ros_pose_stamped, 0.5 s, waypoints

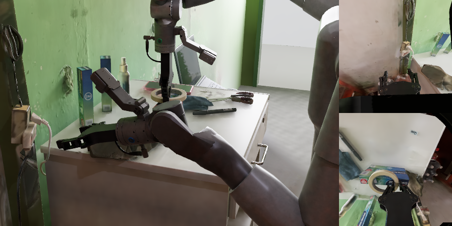R 480 -138 121, -1 0 -100, -18 98 0, 15. L 570 226 146, 94 -13 -30, -14 -99 0, 72. Camera 76 1012 572, 30 -88 -38, -94 -33 0
right_pose: {position: {x: 0.4803, y: -0.1376, z: 0.1210}, orientation: {x: 0.089, y: -0.996, z: 0.000, w: 0.003}}
right_gripper: {position: 0.0152}
left_pose: {position: {x: 0.5699, y: 0.2256, z: 0.1461}, orientation: {x: 0.805, y: -0.056, z: 0.589, w: 0.042}}
left_gripper: {position: 0.0723}

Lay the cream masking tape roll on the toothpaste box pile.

right_pose: {position: {x: 0.4809, y: -0.1360, z: 0.1207}, orientation: {x: 0.088, y: -0.996, z: -0.001, w: -0.001}}
right_gripper: {position: 0.0336}
left_gripper: {position: 0.0724}
